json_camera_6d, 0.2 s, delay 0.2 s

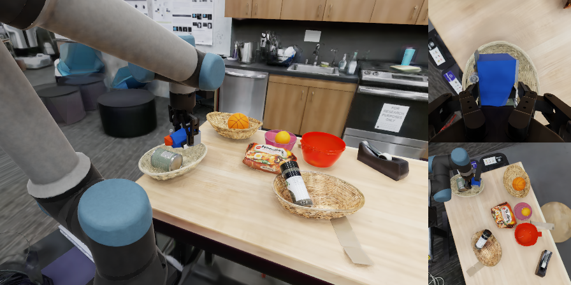R -97 -17 787, -4 87 50, 63 41 -66, 62. Camera 467, 2 -88 -48
{"arm": {"position": [-0.097, -0.017, 0.787], "rotation": [0.777, -0.289, 0.560, 0.629, 0.409, -0.661], "gripper": 0.062}}

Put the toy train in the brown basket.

{"arm": {"position": [-0.067, -0.022, 0.785], "rotation": [0.760, -0.296, 0.579, 0.649, 0.388, -0.654], "gripper": 0.022}}
